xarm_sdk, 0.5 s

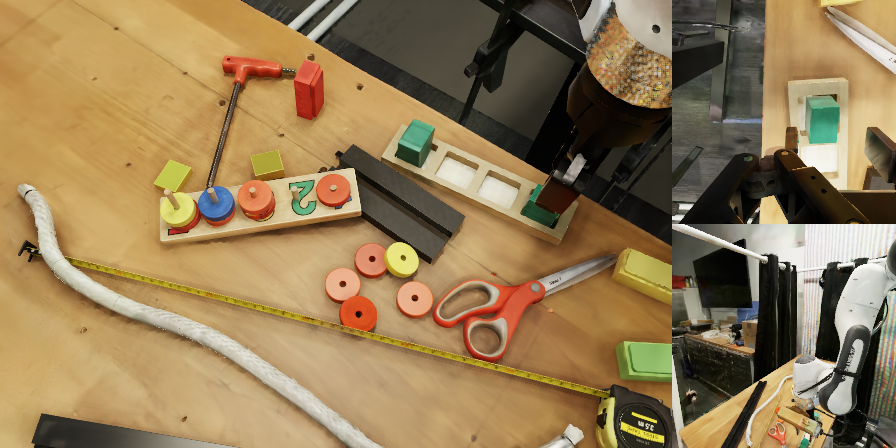R 402 116 70, 0 -1 -100, 97 24 0, 48. Camera 766 185 555, -31 -34 -89, -74 68 0
arm.set_servo_cartesian([402.0, 115.9, 69.6, -179.9, 0.6, 103.6])
arm.set_gripper_position(506)

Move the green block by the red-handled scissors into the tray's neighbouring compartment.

arm.set_servo_cartesian([401.7, 116.4, 62.3, -180.0, 0.4, 103.6])
arm.set_gripper_position(512)
